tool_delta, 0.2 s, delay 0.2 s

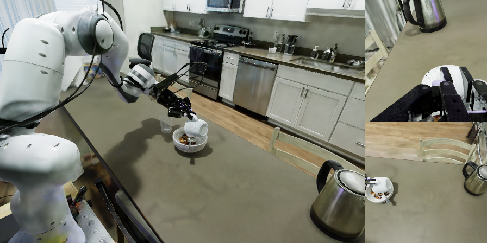R 51 426 813, 76 26 -59, -64 25 -72, 15. Camera 617, 1 49 87, 100 -3 0

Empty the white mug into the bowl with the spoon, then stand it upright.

R488500482505524498485
